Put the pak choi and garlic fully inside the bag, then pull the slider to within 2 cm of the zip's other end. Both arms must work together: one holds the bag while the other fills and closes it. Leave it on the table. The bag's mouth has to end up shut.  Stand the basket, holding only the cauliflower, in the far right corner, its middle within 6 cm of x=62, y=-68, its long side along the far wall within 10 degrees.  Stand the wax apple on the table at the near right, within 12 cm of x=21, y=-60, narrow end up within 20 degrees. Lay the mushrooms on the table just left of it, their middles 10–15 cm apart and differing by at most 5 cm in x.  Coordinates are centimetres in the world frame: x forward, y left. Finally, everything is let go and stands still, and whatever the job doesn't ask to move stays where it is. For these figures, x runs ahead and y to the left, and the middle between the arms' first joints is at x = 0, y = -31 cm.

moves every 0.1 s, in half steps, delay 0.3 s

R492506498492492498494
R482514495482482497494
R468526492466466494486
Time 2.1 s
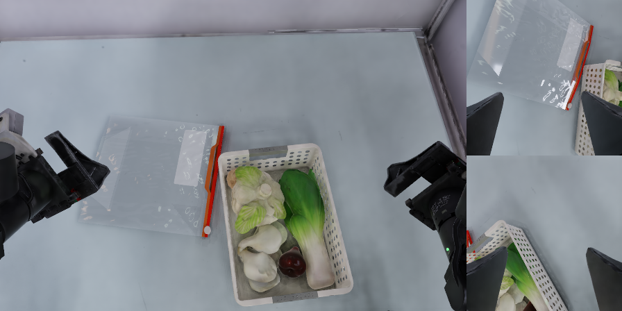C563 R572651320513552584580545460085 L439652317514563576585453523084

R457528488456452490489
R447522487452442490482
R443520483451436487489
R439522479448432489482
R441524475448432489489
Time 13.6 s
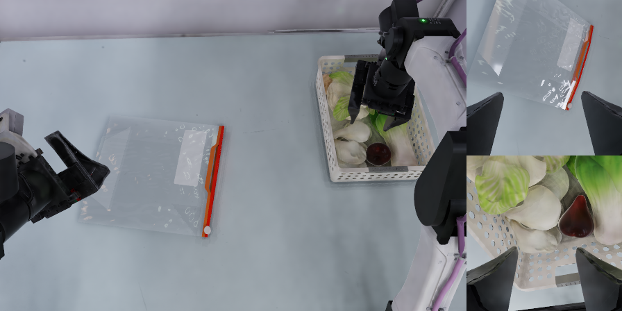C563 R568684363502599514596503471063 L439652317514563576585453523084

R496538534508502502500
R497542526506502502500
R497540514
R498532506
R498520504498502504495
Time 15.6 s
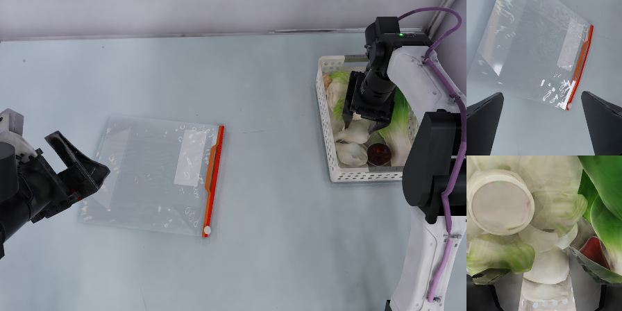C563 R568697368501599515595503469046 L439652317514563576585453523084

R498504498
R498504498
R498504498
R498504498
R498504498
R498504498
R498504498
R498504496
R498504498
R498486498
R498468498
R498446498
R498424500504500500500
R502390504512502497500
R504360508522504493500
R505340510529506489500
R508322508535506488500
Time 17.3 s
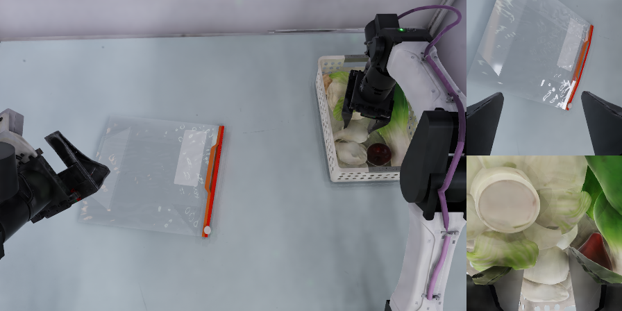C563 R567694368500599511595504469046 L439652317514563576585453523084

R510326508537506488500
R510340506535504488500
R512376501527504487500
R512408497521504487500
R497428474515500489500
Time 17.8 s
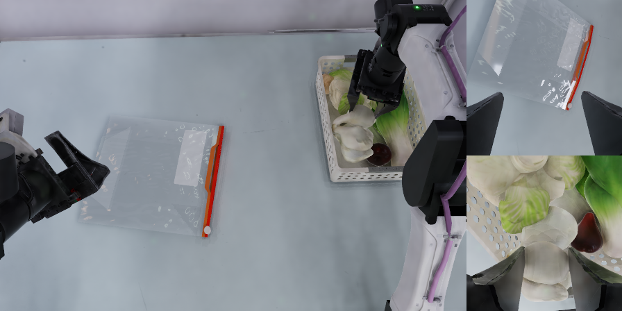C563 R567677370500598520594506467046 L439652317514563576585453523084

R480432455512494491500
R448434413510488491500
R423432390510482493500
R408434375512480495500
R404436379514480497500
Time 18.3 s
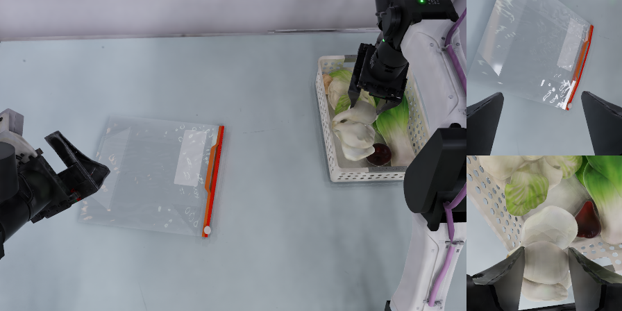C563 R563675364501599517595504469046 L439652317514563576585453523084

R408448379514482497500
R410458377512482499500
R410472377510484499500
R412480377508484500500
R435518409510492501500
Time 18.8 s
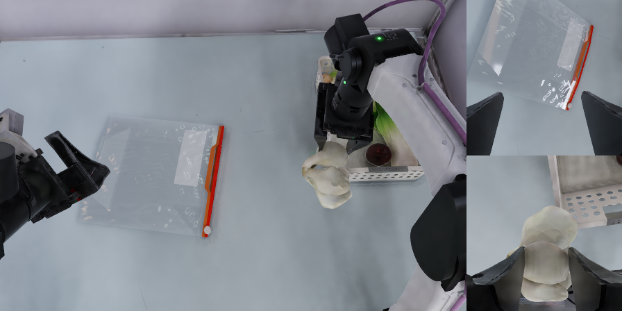C563 R542671336499599511599503485046 L439652317514563576585453523084

R457554438512498501500
R481588473514504503500
R490600503520506505500
R487582523526504507500
R484566533528502509500
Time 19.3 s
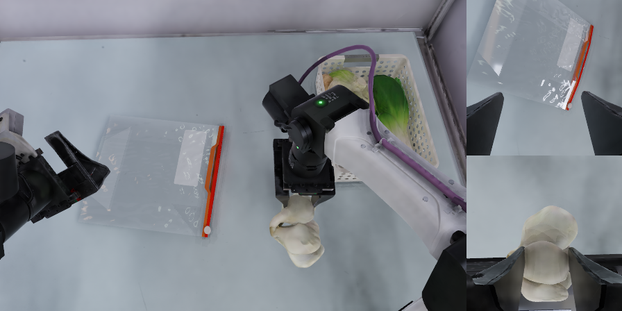C563 R529681313500600503600500495046 L439652317514563576585453523084

R482546537526500507500
R486538533522500505500
R490516530520500503519
R495502526518500503518
R495498524518500503514
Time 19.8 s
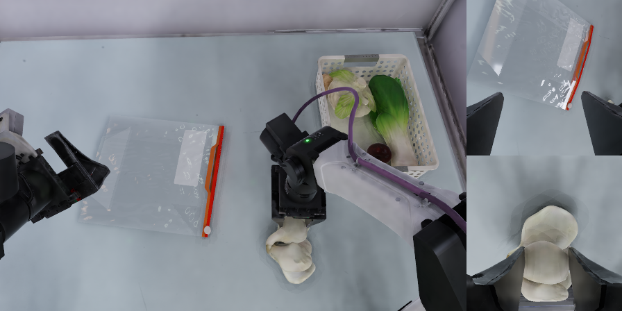C563 R528698313498600506600502493047 L439652317514563576585453523084

R499492518514498501500
R501488514514498499500
R503488512512498499500
R503488510512500499500
R503486510510500499500
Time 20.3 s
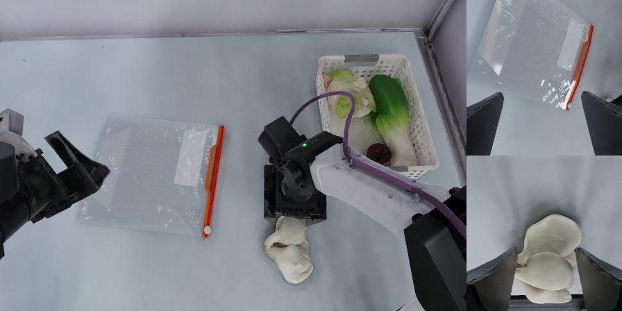C563 R527699314497600509600504493063 L439652317514563576585453523084

R503484510510500499500
R502486508508500500500
R500492506
hold
hold
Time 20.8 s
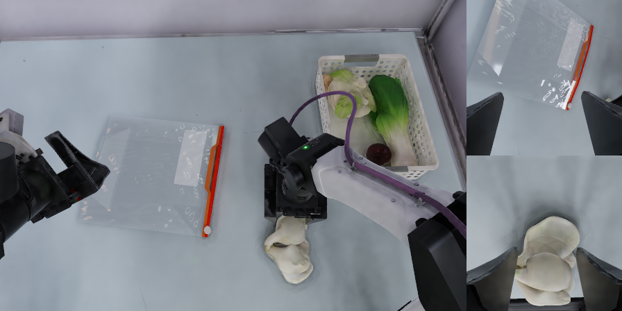C563 R527698316497599514600504493063 L439652317514563576585453523084

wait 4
R500480498
R500456498
R500412498
R498368502
R517350519500504502500
R543356526496506500500
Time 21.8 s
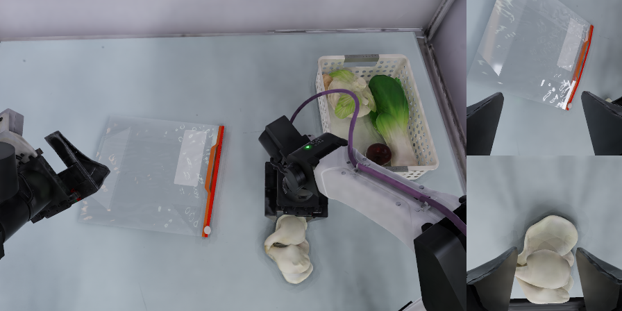C563 R527693316498599514600503493063 L439652317514563576585453523084

R588412542490512497500
R621460558484516495500
R633496569480516497500
R626510580480512499500
R616510590484510503500
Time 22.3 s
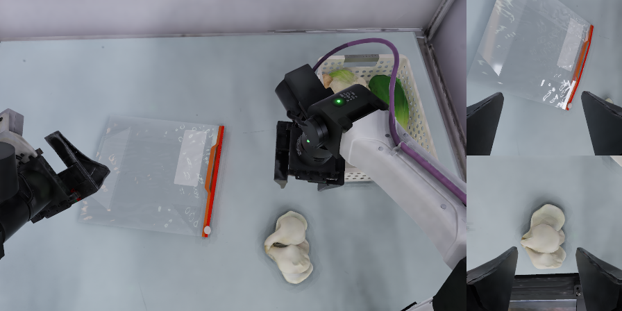C563 R535672327497598519599506485063 L439652317514563576585453523084

R611506594488508505500
R608504592492508508500
R604504585492508508500
R579504562490506507500
R556502543492502508500
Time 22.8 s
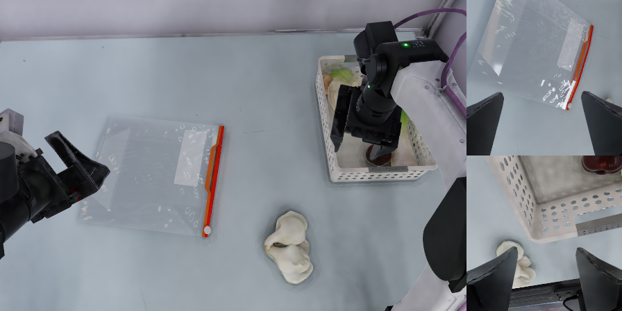C563 R562675347502599512595502469063 L439652317514563576585453523084

R525500515492498508500
R506496498492496508500
R494492496494496508500
R492494496496496508500
R494498498496496506500
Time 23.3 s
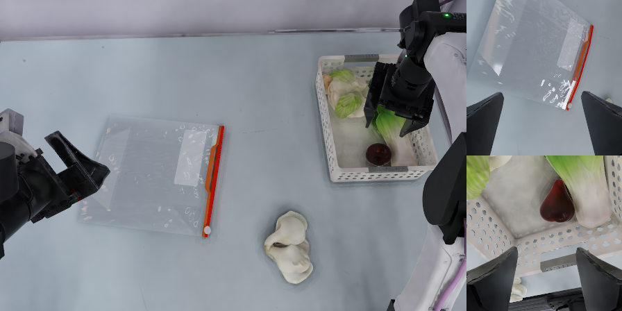C563 R575677357502599510593501463063 L439652317514563576585453523084

R494500498496496506500
R494500500496496506500
R496500500
hold
hold
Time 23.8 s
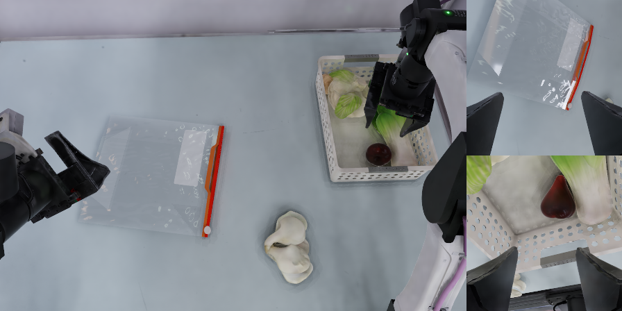C563 R574676356501600508594502465063 L439652317514563576585453523084

hold
hold
hold
hold
hold
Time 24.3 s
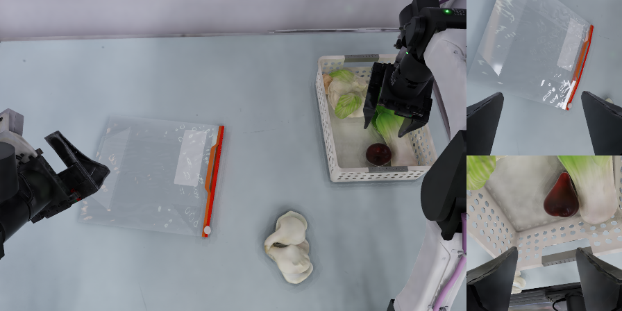C563 R573676356499600507594503466063 L439652317514563576585453523084

R508520500498504500500 L516506509499504512500
R514544499496508502500 L533514516497510524500
R520572495492512504500 L555522529496516542489
R524600491486514505500 L566520541497518554489
R516600495488512503500 L567514551501518562485
R506590500494508502500 L563508555505516564492
R492564506500506502500 L559502555509516565488
R484544509 L557502553509516567492
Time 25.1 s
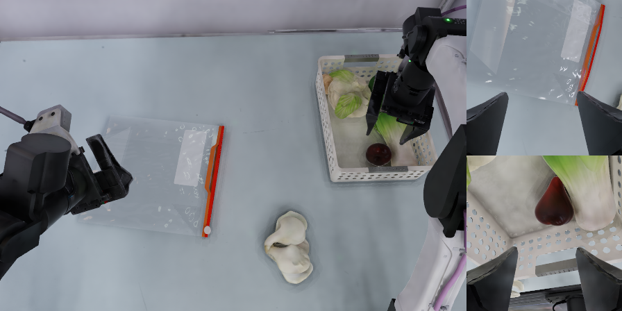C563 R577686354498600501592503462063 L452660320509572569596475514072

R479540511 L556508549505518568488
R480546505 L554512545502518570492
R480554499 L554514543500520572488
R482558495 L552514541500520574492
R488546495 L554514539498520574488
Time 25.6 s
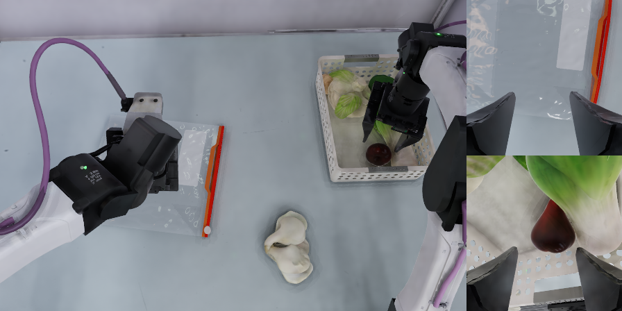C563 R577693356497600502592503460063 L468666330493572569599511498054

R490534495 L552514537498522576493
R490524497 L552512535498522576488
R490520495 L548512532498522578492
R490520492496504500495 L537504526498520570491
R490520492496502500495 L523500519497516562500
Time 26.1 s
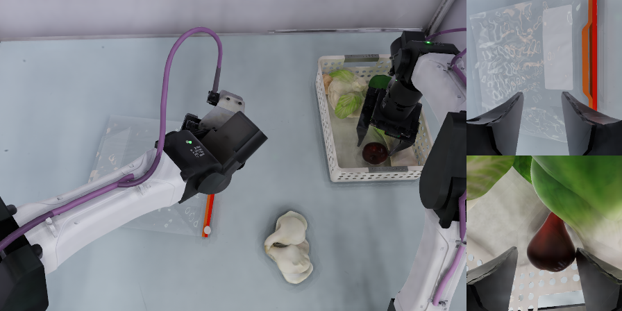C563 R576697357497600502592503460063 L484673338476568570587547484039

R490518492496502500490 L500488506498510546500
R494512494498502500490 L488478501500506532500
R498506498500502500490 L482476495503502522500
R500500500500500500490 L486476495503502516500
R502500500500500500490 L490478495503502512500
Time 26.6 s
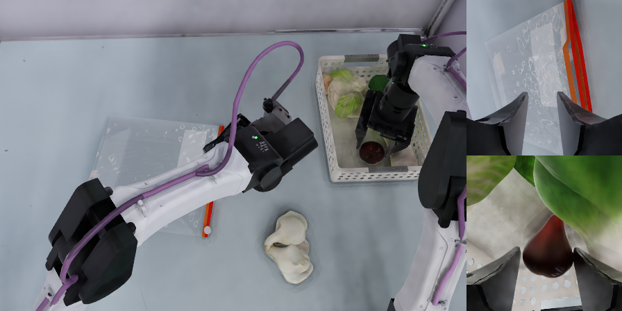C563 R574700356497600501591503459052 L492677343465562571569568474031

R502500500500500500490 L492478496503502512500
R502500500500500500490 L494480496504500508500
R502500500500500500495 L498484498504500506500
R502500500500500500495 L498492500
R502500500500500500495
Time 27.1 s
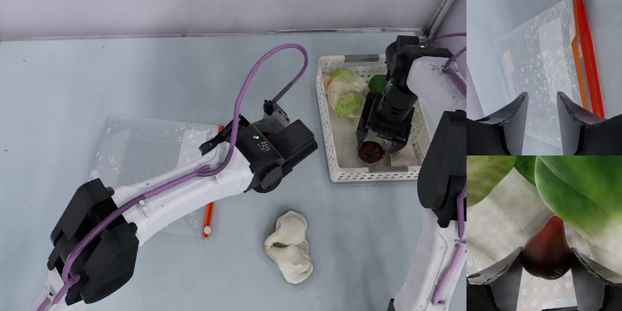C563 R574700356497600501591503459049 L491675343462559571564572474031

R502500500500500500505 L498504500
L500506500
L500506500
L500506500
L500506500
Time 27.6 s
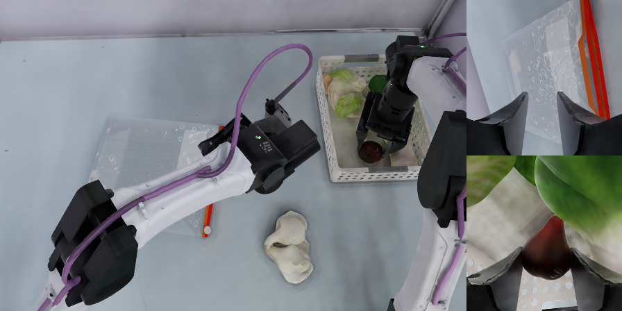C563 R574700356497600501591503459049 L490674342461558572563574475031

L500504500
L500504500
L500504500
L500504500
R500474500504496498500 L512522499
R500448500506492498500 L524538497
R500406502512488497500 L536558496
R502364504518484495500 L546564496
R500324506524480493500 L548556496504500494500
R500298508528476491500 L548544498506498490500
R489328479536464496500 L536522502507498488500
R481374447538454500500 L526506505507498488500
R470424414542442506500 L514494505506498490500
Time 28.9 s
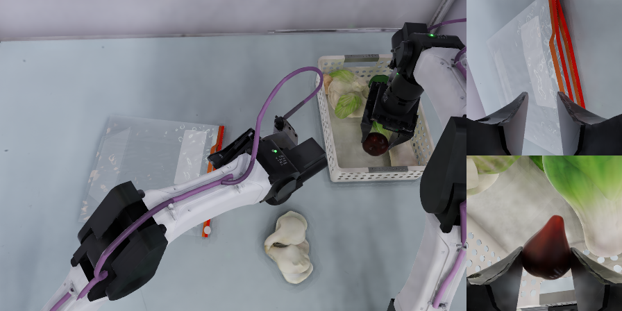C563 R574685358498600509594505465049 L496687341460558570559575471031

R462450418551434513500 L512490507506498492500
R457464440563428517500 L512492505504498492500
R454468452571424520500 L510490505504498492500
R452468460575424520500 L510492505504498494500
R454466460575424520500 L506496502
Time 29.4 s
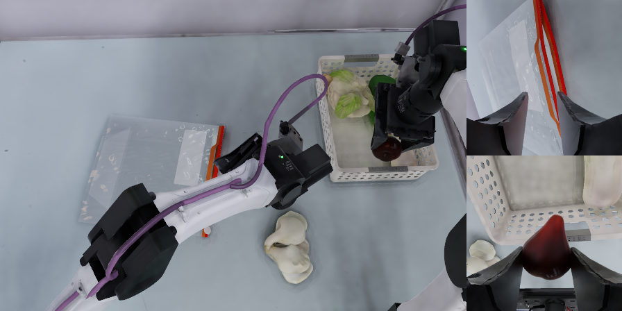C563 R570673340488596525599513495049 L497688341461558571561574473031

R452462460575422520500 L504496502
R448462455575420520500
R444466449575420520500
R443470441573420520500
R445496447573424528500
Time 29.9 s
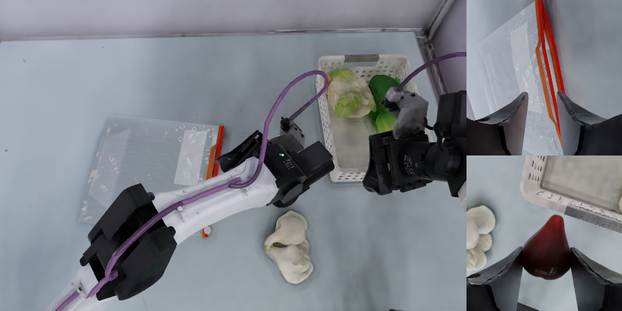C563 R563672324462580547590519539049 L499687342462558572563573475031

R450524455570430536500
R456560468564438543500
R461570480564446547500
R466558496560456543500
R476546505558466535500
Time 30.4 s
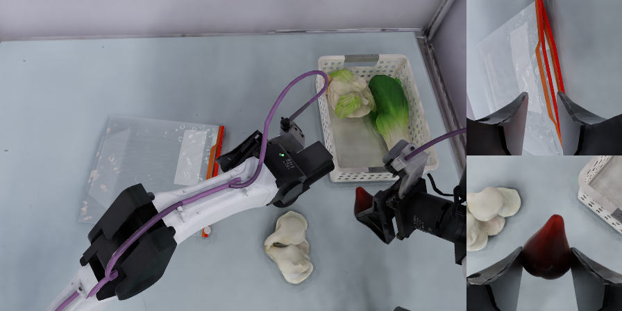C563 R557680311434556550567515573049 L499687342462558572563573475031

R485524515555478521500
R493512522552488511500
R495508520540494504500
R497512518530498504500
R499504516522500503500
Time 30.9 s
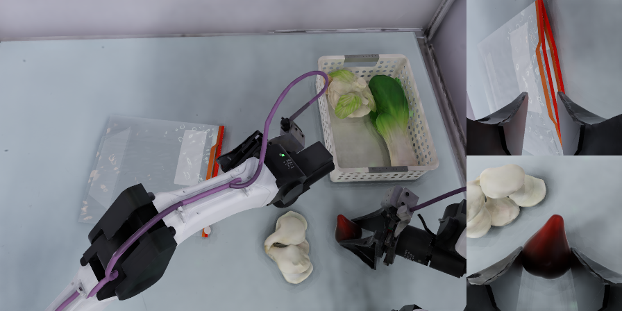C563 R553696308415532542549515586049 L499687342462558572563573475031

R503504512514500501500
R506502508510500497523
R506502506506500494523
R506502504506500494518
R504498502
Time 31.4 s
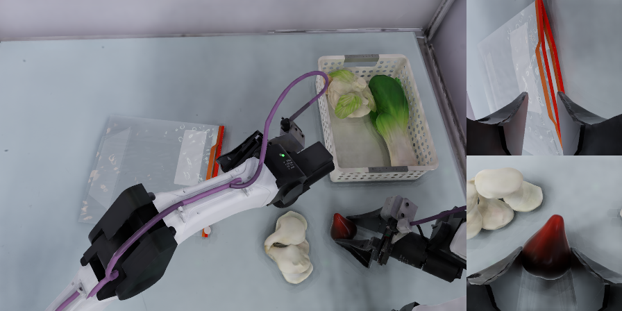C563 R552697310414524545548508588053 L499687342462558572563573475031

R502496500
R500494500
R500494500
R498496500
R498496498
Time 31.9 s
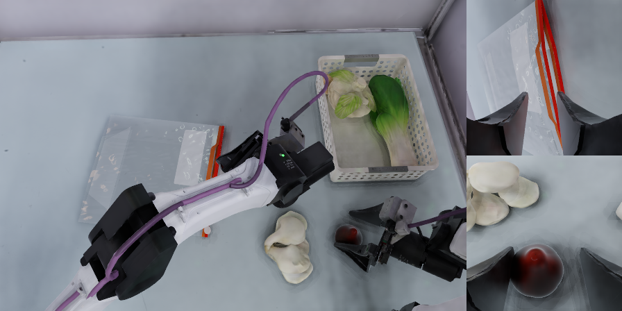C563 R553698310415525545548504588071 L499687342462558572563573475031

R498496498
hold
hold
hold
hold
